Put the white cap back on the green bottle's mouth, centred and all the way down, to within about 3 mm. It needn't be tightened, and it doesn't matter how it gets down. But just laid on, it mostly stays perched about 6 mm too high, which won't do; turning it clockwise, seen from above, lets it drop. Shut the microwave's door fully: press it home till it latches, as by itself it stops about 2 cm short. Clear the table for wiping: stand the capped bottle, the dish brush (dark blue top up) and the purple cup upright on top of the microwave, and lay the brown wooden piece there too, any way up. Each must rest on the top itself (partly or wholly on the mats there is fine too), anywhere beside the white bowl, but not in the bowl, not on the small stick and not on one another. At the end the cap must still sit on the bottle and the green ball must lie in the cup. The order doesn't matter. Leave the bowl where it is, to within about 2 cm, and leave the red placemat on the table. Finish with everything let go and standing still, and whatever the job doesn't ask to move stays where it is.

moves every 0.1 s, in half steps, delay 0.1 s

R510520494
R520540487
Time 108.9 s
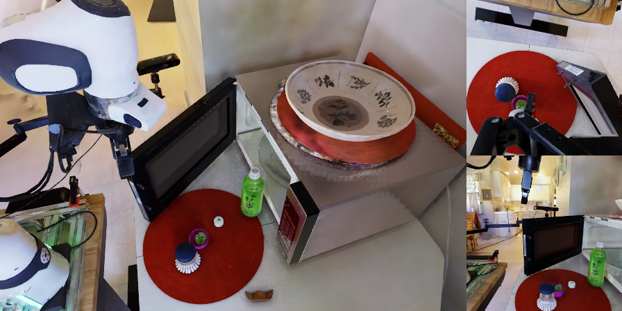C548 R440626351479598506462487591088e344540303

R542580474496498499500
R560612460494496498500
R573638451492496498500
R579652447490494499500
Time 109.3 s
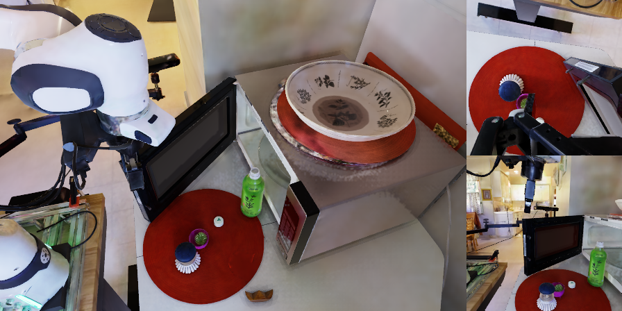C548 R445636348481598505461488591088e349538305

R581654447488494499500
R583654448488492499500
R582652452488492499500
R579652453488492499500
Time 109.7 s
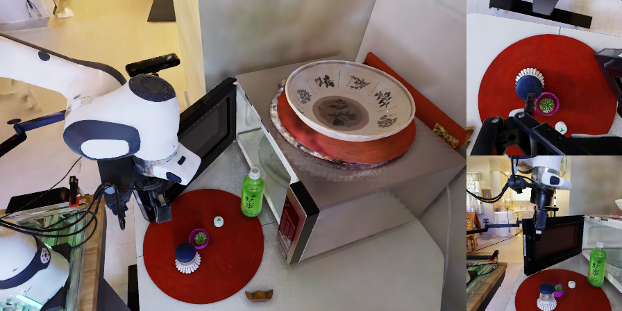C548 R455658341483599499459493591088e367534311

R565644460490494499500
R553632467492494500500
R540608476494496498500
R530590481494496498500
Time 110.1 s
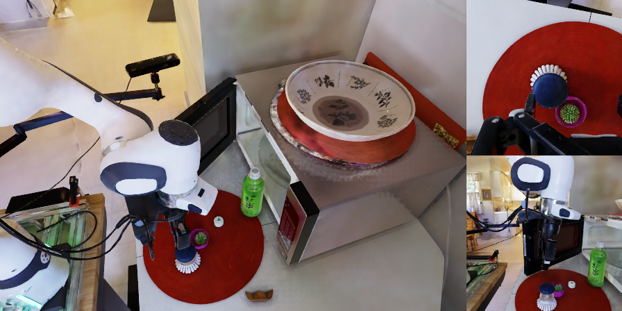C548 R462680335484599495457498590088e388534317

R520562487
R515542490
R515522492
R516508494
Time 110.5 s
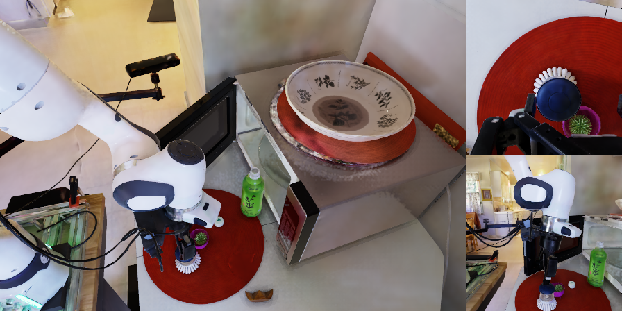C548 R463691334483598493455499590088e399537320

R516500494
R516498494
R516498494
R516498494
